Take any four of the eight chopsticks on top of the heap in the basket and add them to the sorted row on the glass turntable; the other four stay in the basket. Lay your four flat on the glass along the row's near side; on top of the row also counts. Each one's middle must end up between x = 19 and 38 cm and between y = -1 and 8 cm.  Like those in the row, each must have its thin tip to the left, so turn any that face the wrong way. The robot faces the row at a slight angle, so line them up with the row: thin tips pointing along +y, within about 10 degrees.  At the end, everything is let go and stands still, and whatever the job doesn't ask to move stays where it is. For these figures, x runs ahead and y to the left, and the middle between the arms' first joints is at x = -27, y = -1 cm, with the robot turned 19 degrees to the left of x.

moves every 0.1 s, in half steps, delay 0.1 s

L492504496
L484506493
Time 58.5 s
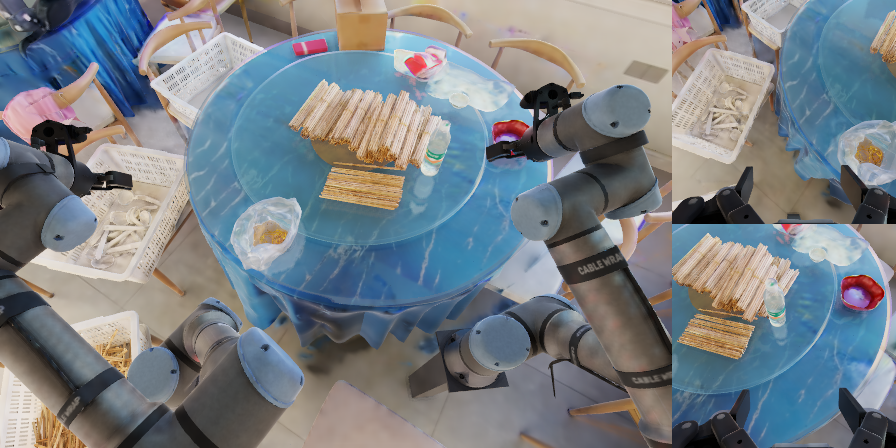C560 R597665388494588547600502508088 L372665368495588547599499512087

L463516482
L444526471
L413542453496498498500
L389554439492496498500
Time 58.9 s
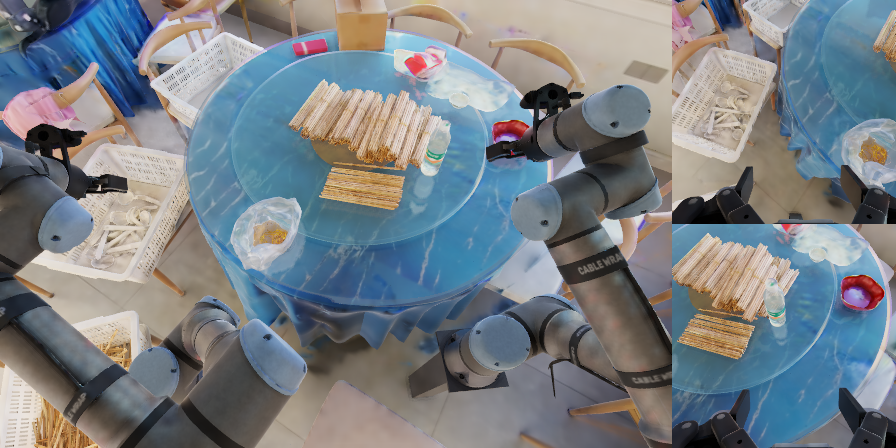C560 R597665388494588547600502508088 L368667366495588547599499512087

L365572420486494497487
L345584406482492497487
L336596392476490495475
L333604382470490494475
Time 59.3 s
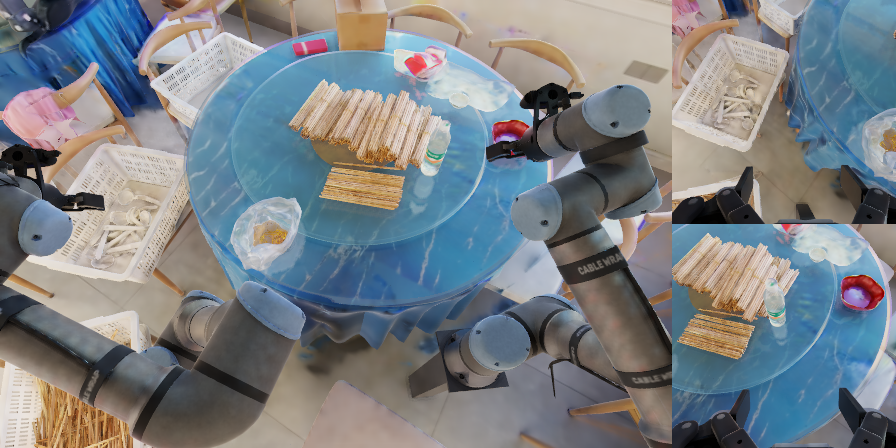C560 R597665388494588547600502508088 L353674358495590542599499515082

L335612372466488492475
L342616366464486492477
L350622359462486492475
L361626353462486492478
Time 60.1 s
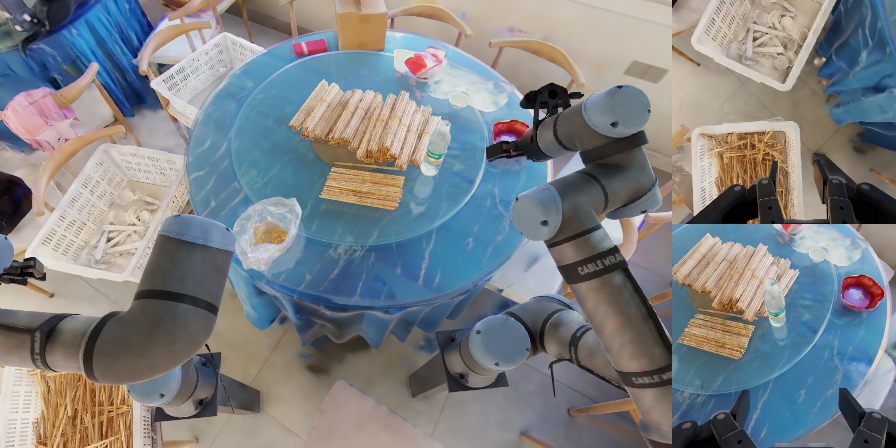C560 R597665388494588547600502508088 L317703325497599515597499526035

L428654331474490494486
L438660332480492495488
L446666336486494497500
L454670339490496497500
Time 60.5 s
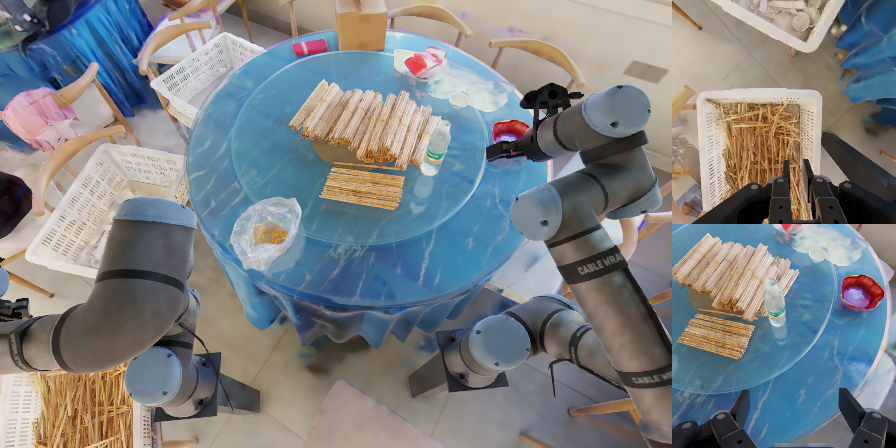C560 R597665388494588547600502508088 L307721305499600503595500530016

L459674343
L465678348
L471678354
L476680360
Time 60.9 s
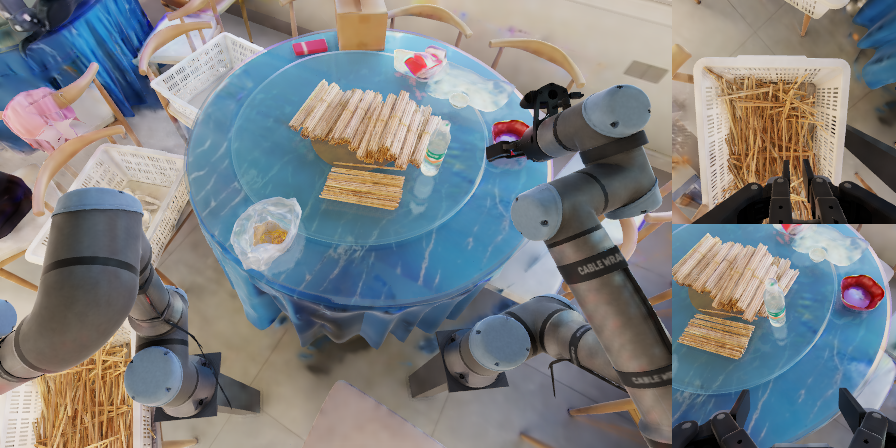C560 R597665388494588547600502508088 L301742286500600500595500531016

L484666375
L487652389
L491626411
L494604428
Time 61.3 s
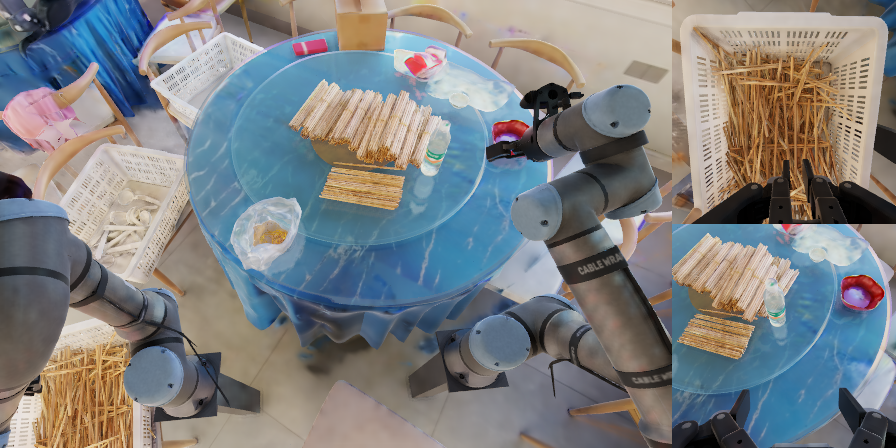C560 R597665388494588547600502508088 L298762271500600500595500531016

L497580448
L498560460
L502540474
L501524484
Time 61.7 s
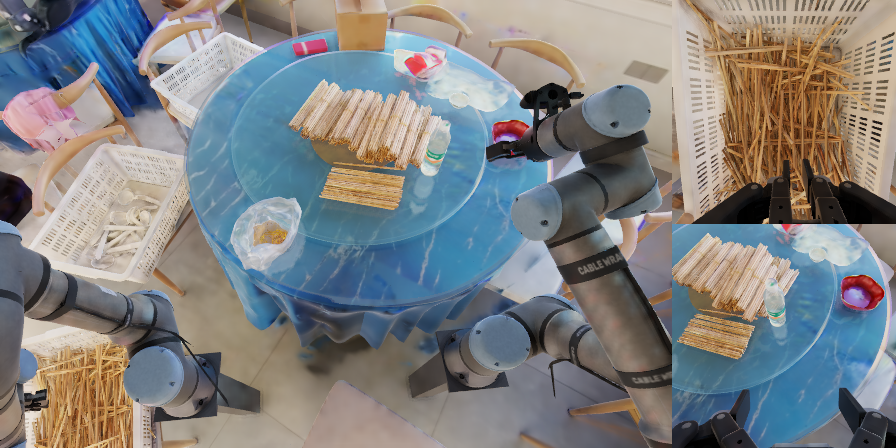C560 R597665388494588547600502508088 L298772263500600500595500531016

L500514492
L502508496
L502504498
hold
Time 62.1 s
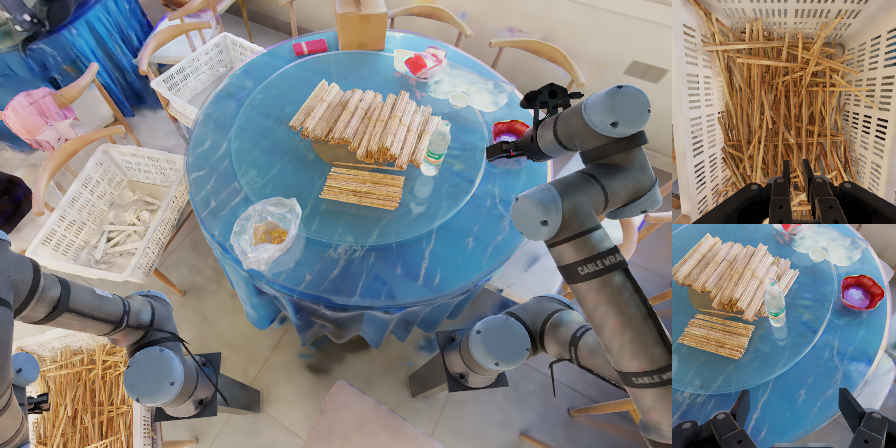C560 R597665388494588547600502508088 L298775262500600500595500531016

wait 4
L502508500
L506518500
L514542499
L522566497
L532602496
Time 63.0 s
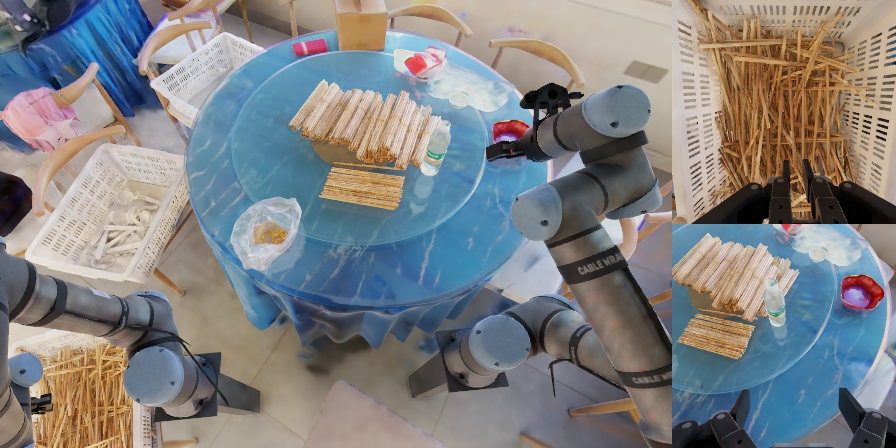C560 R597665388494588547600502508088 L299777262500600500595500531016

L540632494
L538646496
L536650496
L528632498
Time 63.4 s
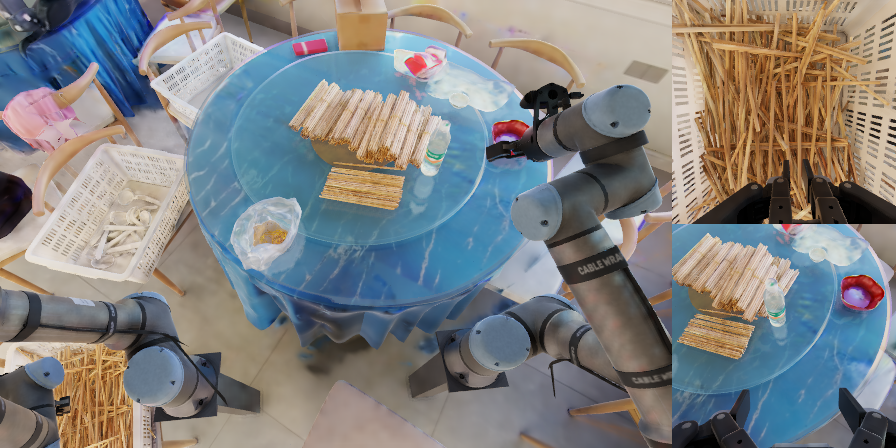C560 R597665388494588547600502508088 L303792261500600500595500531016

L520614499
L514588501
L508568500
L504546500
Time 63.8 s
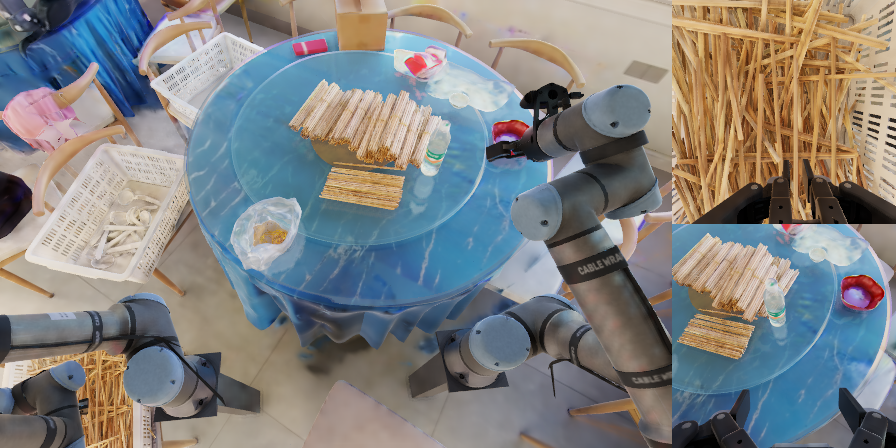C560 R597665388494588547600502508088 L306806261500600500595500531016

L502528500
L498514498
L498506498
hold
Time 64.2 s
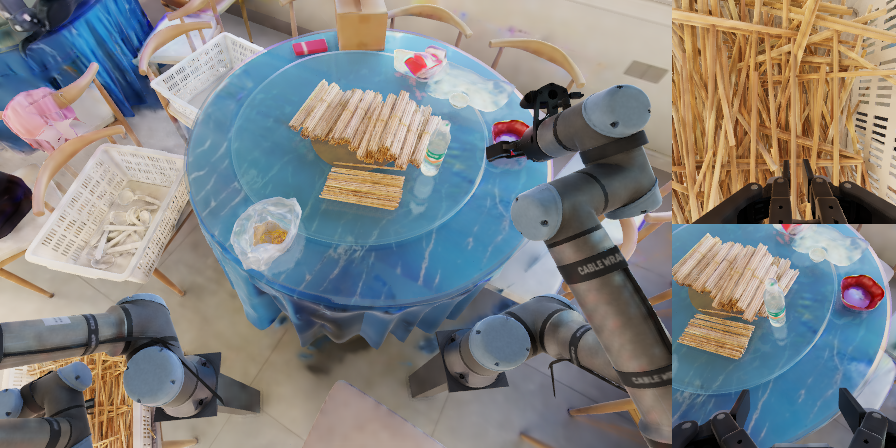C560 R597665388494588547600502508088 L306810261500600500595500531016

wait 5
L500506500
L500512502
L500528502
L502544502
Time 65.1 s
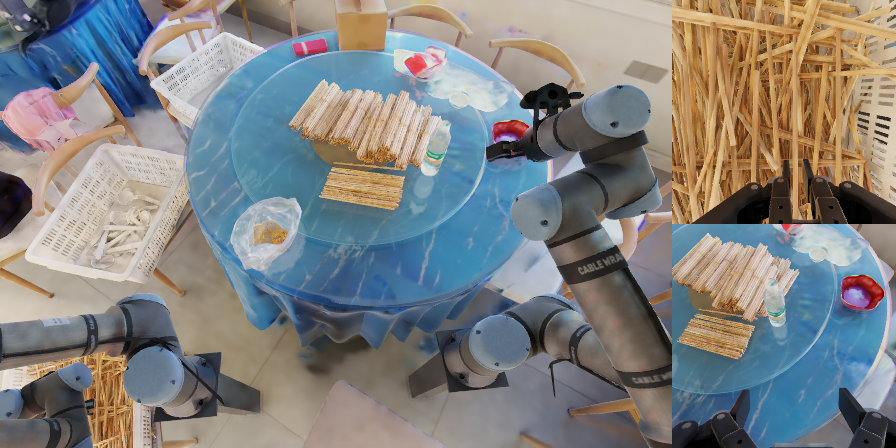C560 R597665388494588547600502508088 L306811261500600500595500531016

L502550502
L502550502
L502542500
L500532500
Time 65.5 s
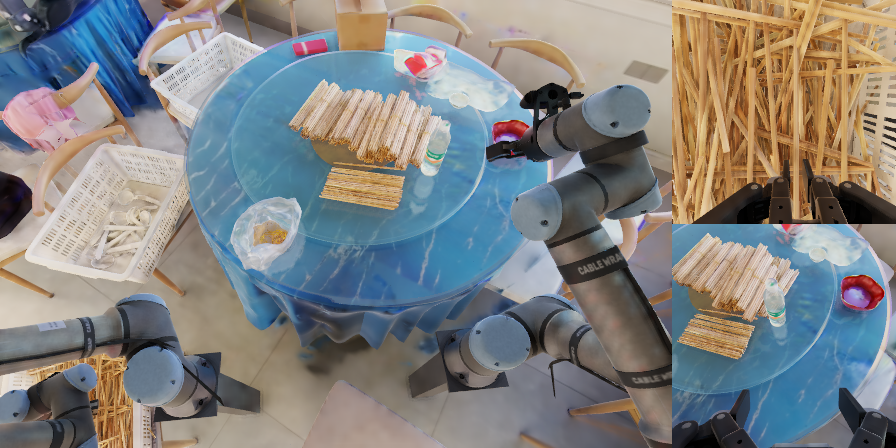C560 R597665388494588547600502508088 L306816261500600500595500531016

L500524500
L500518500
L500512500
L502508502
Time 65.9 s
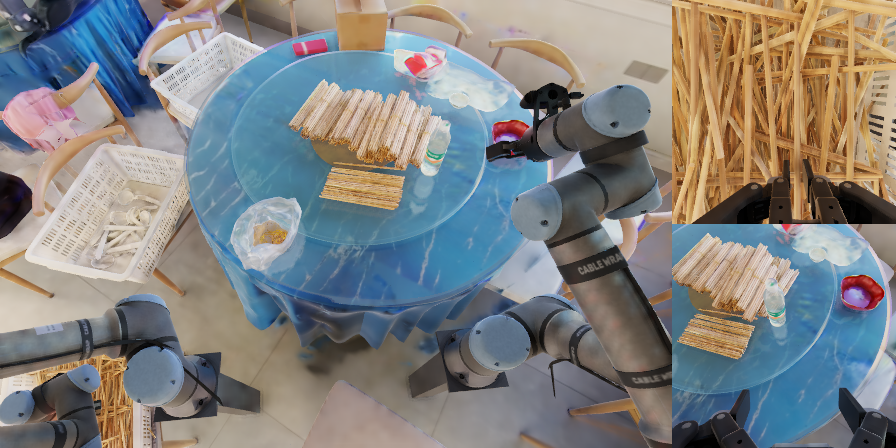C560 R597665388494588547600502508088 L306820261500600500595500531016

L502504502500500500483
L502502502500500500483
L500502500500500500483
L502500500
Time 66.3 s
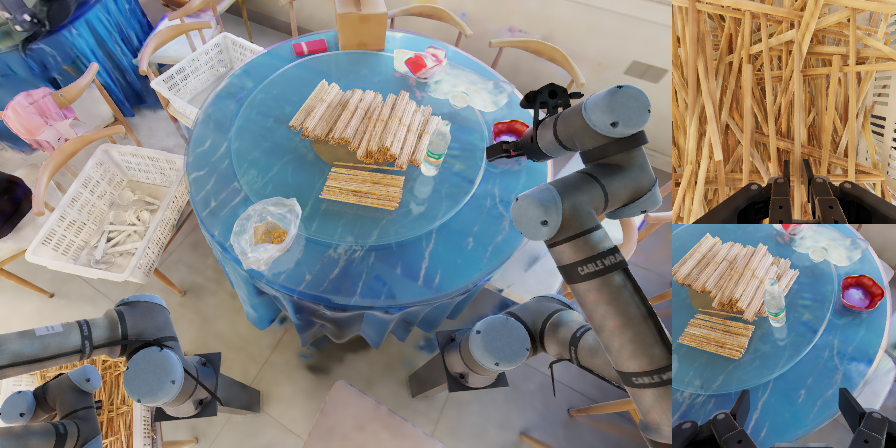C560 R597665388494588547600502508088 L306820261500600500595500531011

L502500500502500500495
L502500502502500500495
L502490502502500500495
L502480502
L502452504
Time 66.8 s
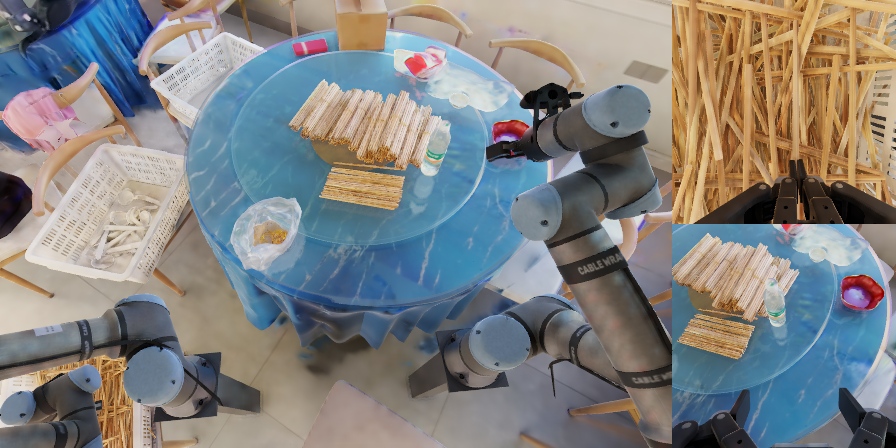C560 R597665388494588547600502508088 L306820261500600500595500531005

L498424504
L497384512
L497350520
L495318542
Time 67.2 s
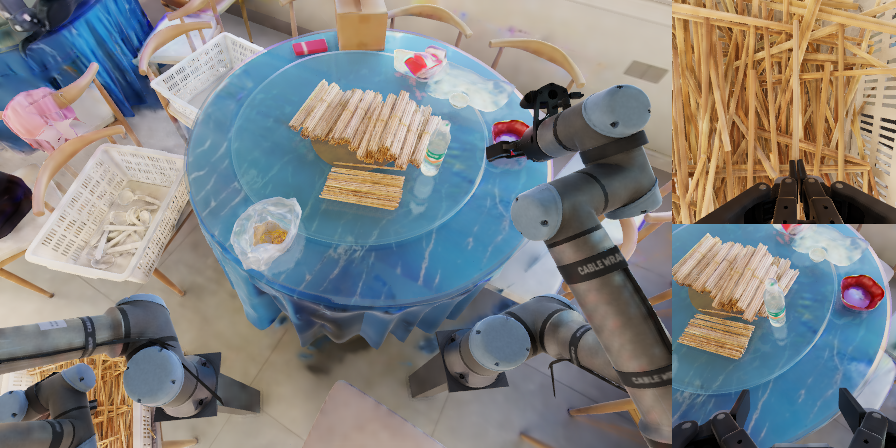C560 R597665388494588547600502508088 L306812261500600501595500531005

L494298560
L493292586
L492292606
L490306626
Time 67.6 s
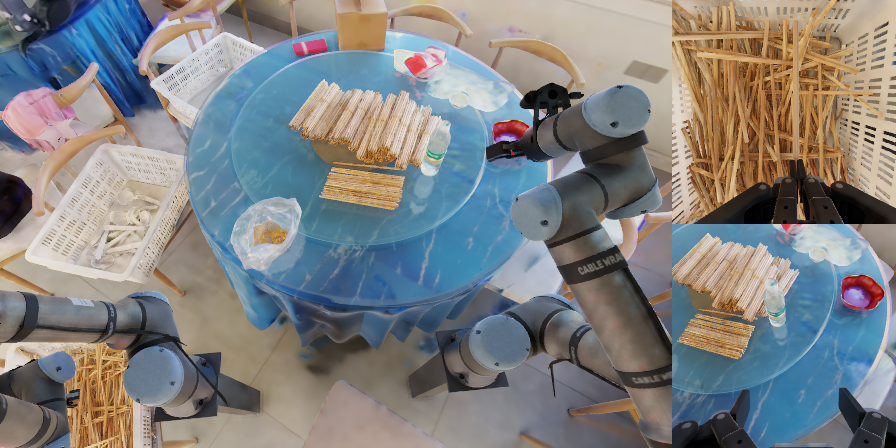C560 R597665388494588547600502508088 L305789268500600501595500531005

L488320640
L490350638
L490376632
L492408606
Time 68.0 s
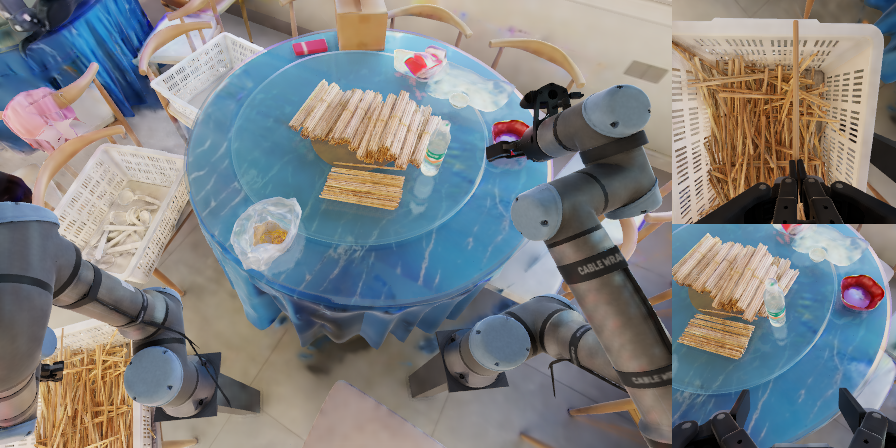C560 R597665388494588547600502508088 L303768283500600501595500531005

L493434582
L495458552
L496474532
L497484516
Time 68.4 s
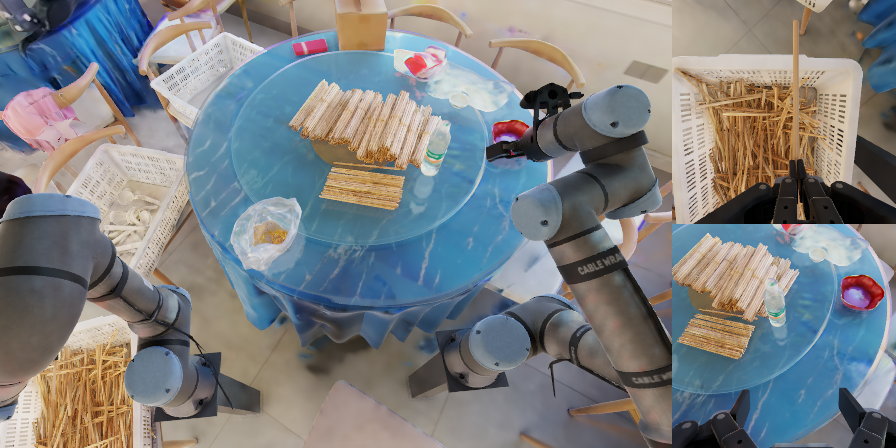C560 R597665388494588547600502508088 L303759294500600501595500531005

L498490508
L498494504
L498496502
hold
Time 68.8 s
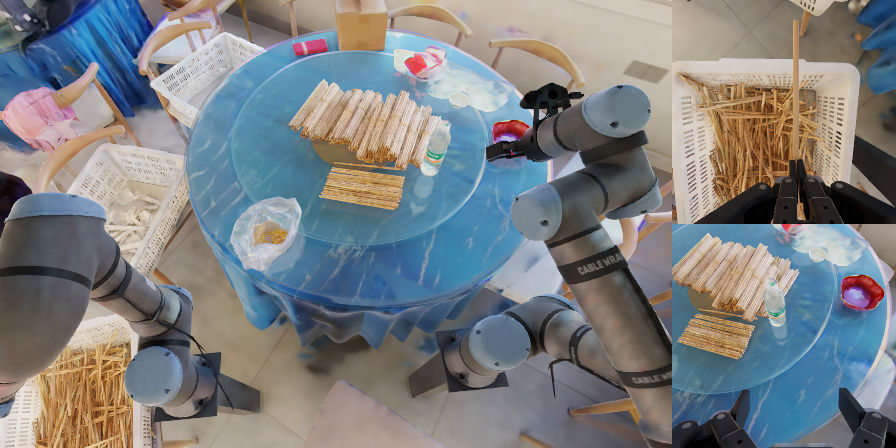C560 R597665388494588547600502508088 L303758295500600501595500531005

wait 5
L506494508
L509490517
L520472539
L530458562
L548434593500496500495
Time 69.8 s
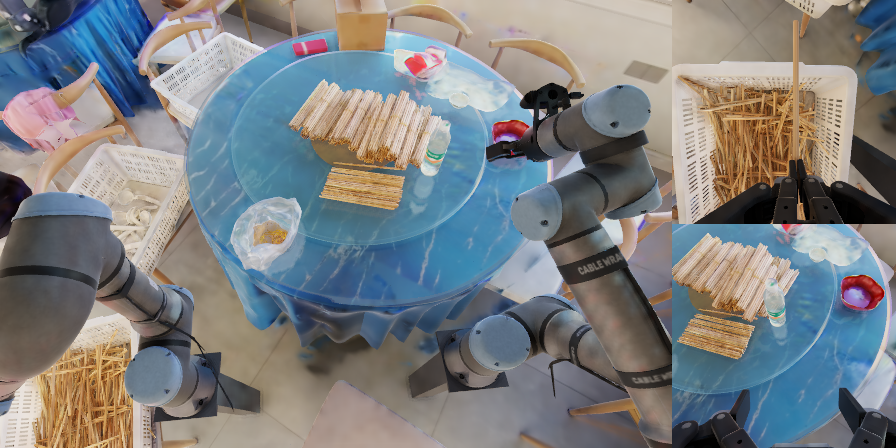C560 R597665388494588547600502508088 L303757297500600501595500531005

L563416620500492500495
L579402645500488500495
L594392662500484500495
L608390671500480500495
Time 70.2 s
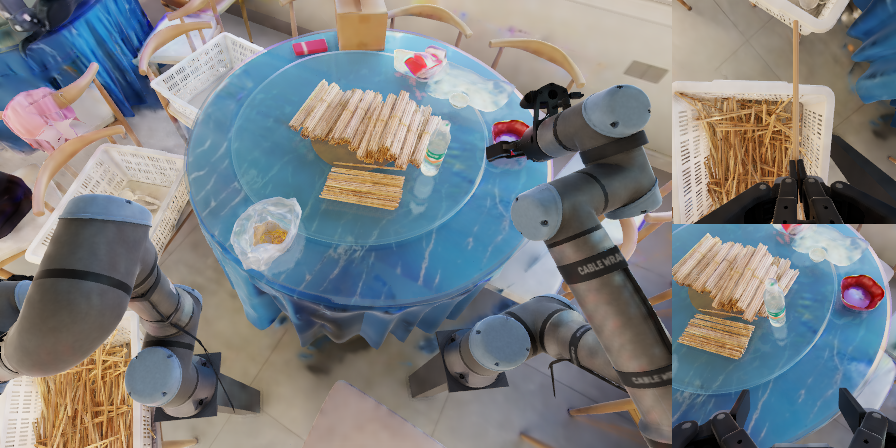C560 R597665388494588547600502508088 L310747311500600501594500534005

L620390674500476500495
L632398672500470500495
L642404669500468500495
L658416662500464500495
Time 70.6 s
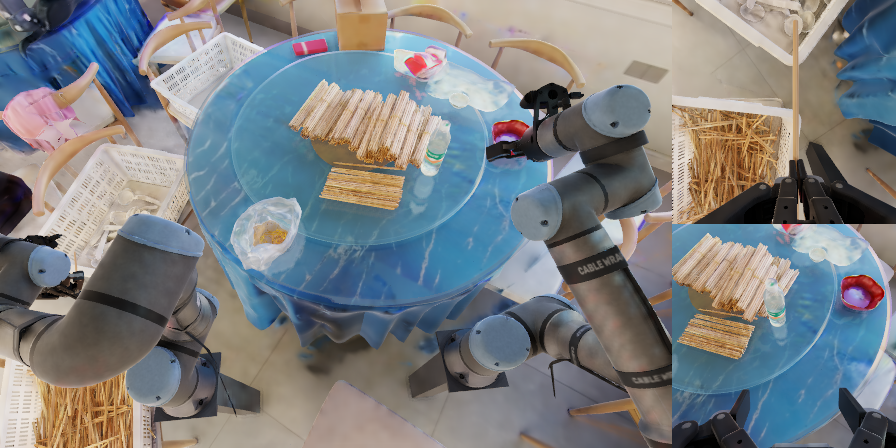C560 R597665388494588547600502508088 L323734332499600501590500543005

L671428655500462500495
L688442642500460500495
L698454632500458500495
L709464621500456498495
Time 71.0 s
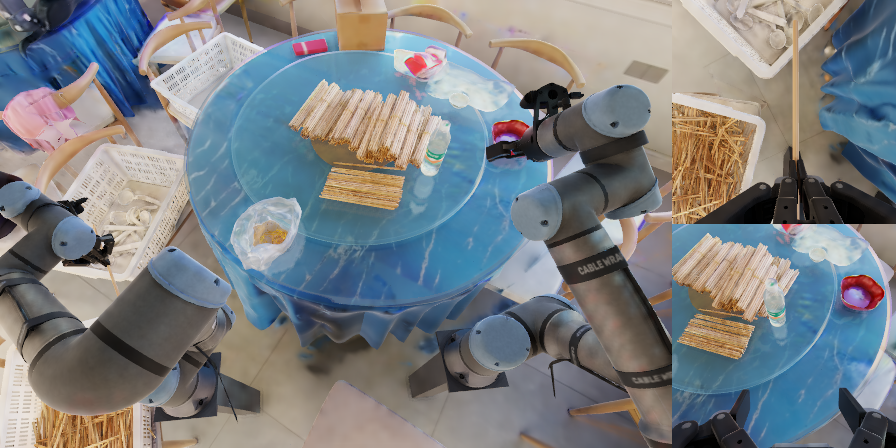C560 R597665388494588547600502508088 L343725351499600500582500557005

L716472611500454498495
L720478602500454498495
L725484596500452500495
L727490590500452500495
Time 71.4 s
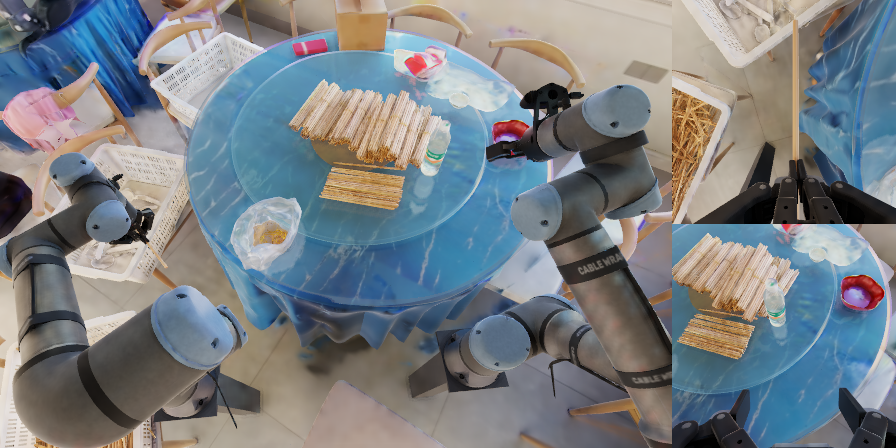C560 R597665388494588547600502508088 L368721365500600501570500571005

L729492586500452500495
L731494582500454500495
L732496578500456500495
L734498576500458500495
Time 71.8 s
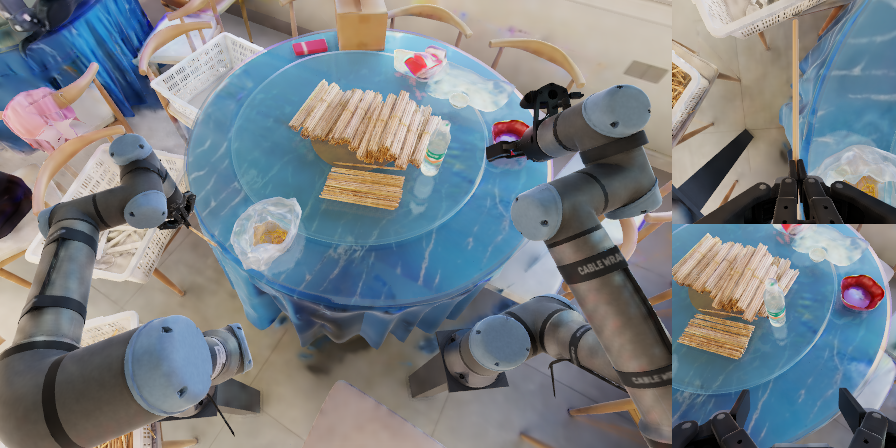C560 R597665388494588547600502508088 L396720376499600501555500584005

L734500574500460500495
L734502572500462500495
L736502570500464500495
L736502570500466500495
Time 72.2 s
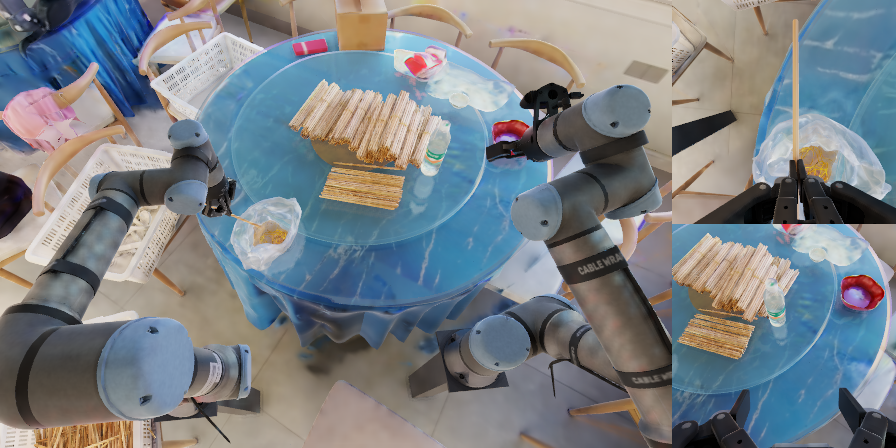C560 R597665388494588547600502508088 L423720385499600501540500592005

L736502570500470500495
L736502570500474500495
L736504570498478500495
L736504570498484500495
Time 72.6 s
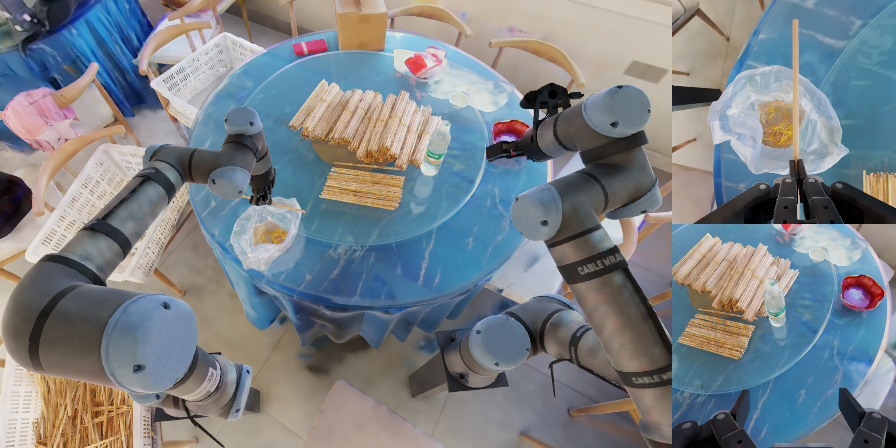C560 R597665388494588547600502508088 L451719394499600501528500596005

L736506570498488500495
L736506568500492500495
L736508568
L726536566
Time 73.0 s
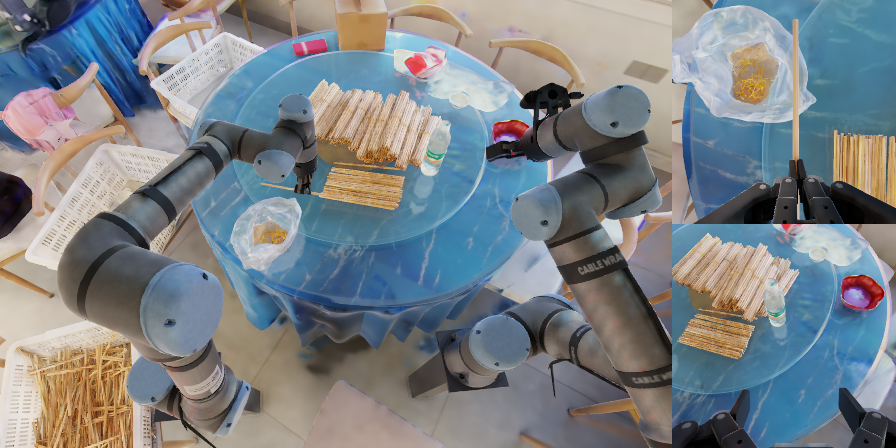C560 R597665388494588547600502508088 L480719403499600500522500598005

L717566563
L677604551
L644634541
L600636528
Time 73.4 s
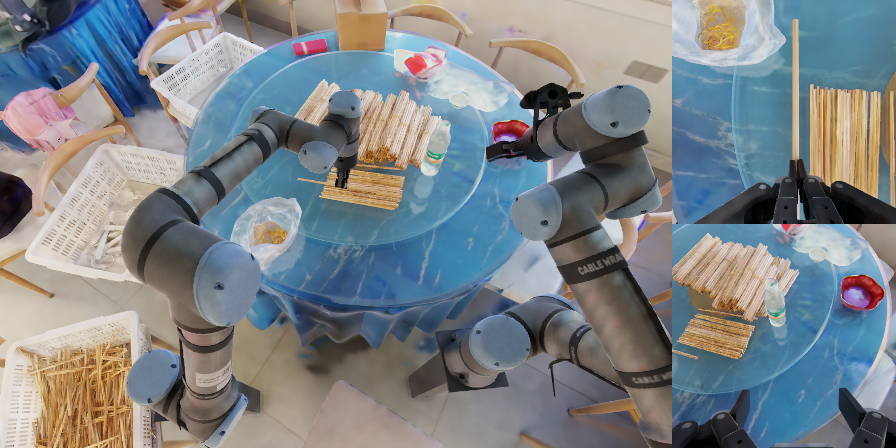C560 R597665388494588547600502508088 L505725411499600501521500598005

L569632520
L541606513
L526584508
L514556503
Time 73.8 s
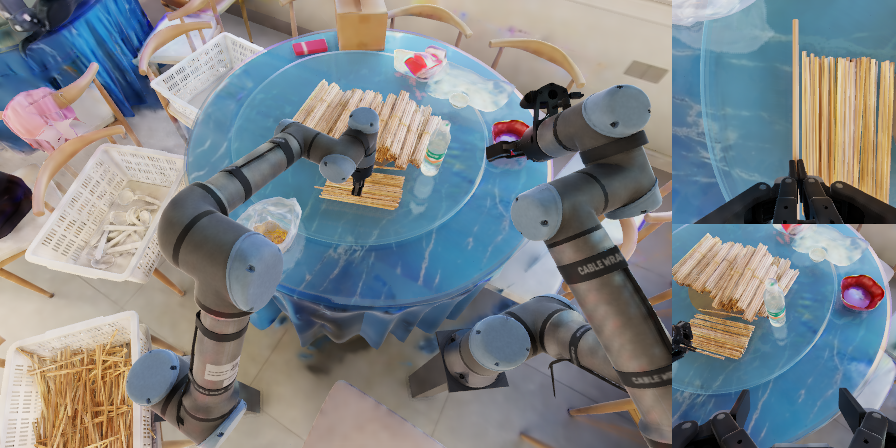C560 R597665388494588547600502508088 L515740414499600501521499598005

L506538498
L502524498
L500516498
L500510498
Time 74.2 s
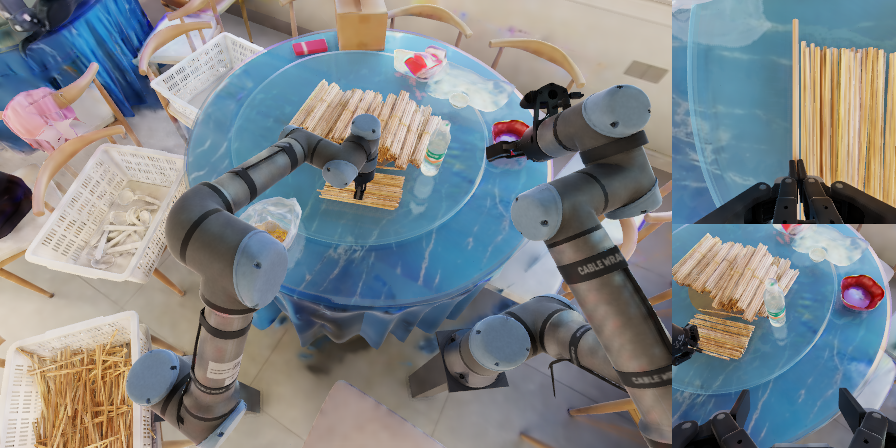C560 R597665388494588547600502508088 L516745415499600501521499598005

L500508498
L500506498
L500504498
hold
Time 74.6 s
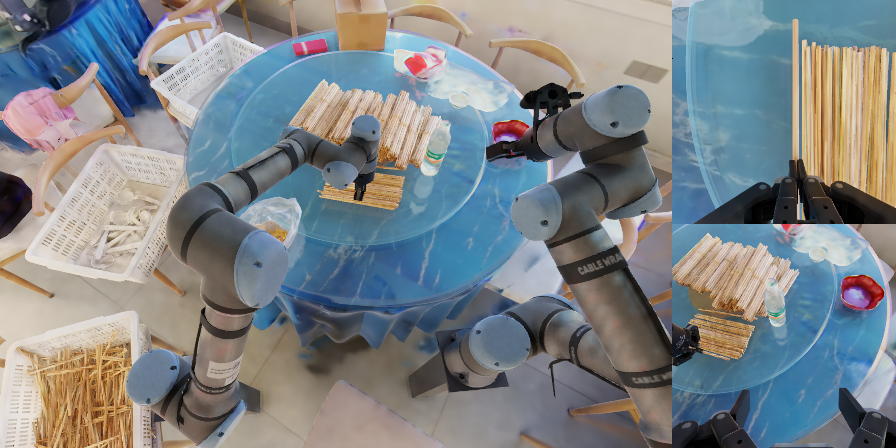C560 R597665388494588547600502508088 L516746414499600501521500598005

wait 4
L500508502
L500516502
L500536504
L500554506
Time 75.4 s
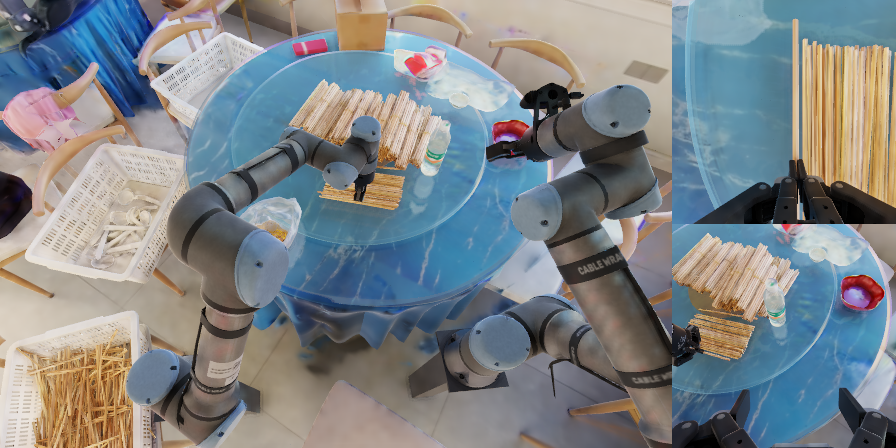C560 R597665388494588547600502508088 L516747414499600500521500598005

L500558506
L500556506
L500548504
L500538504
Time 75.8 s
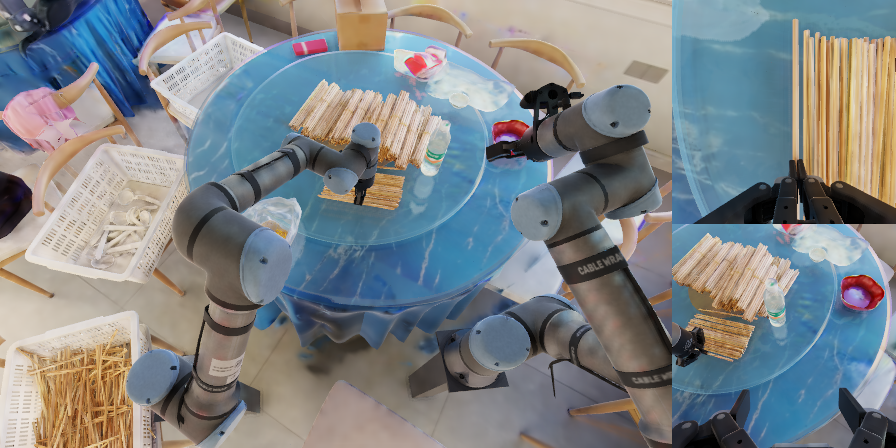C560 R597665388494588547600502508088 L517753415499600500521500598005

L498526502
L498516502
L498510502
L498504502
